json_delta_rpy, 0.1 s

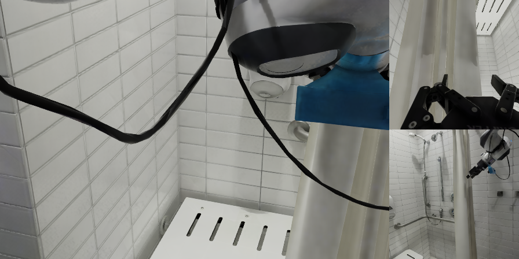R 626 -130 925, 74 27 -61, -34 94 0, 85. Camera -18 -346 1156, 72 55 -43, 61 -80 0

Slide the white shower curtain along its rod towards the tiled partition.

{"arm": {"position": {"x": 9.0, "y": 3.6, "z": -0.2}}}
